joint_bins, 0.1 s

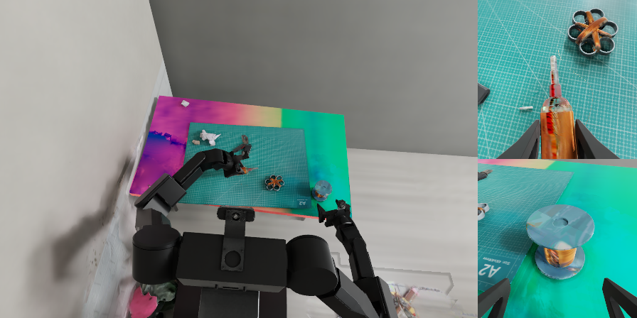R joints 25 44 -7 -97 -40 17 7, 342 -386 50, 88 28 -38, 30 -95 -1, 84. L joints 40 -19 -46 79 44 -38 -58, 465 -4 81, 16 -62 -77, -97 -23 -2, 31. Camera -159 -8 1228, 51 1 -86, 7 -100 2

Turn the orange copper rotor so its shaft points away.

128 128 128 128 128 128 128 217 120 130 131 137 122 147 125 50
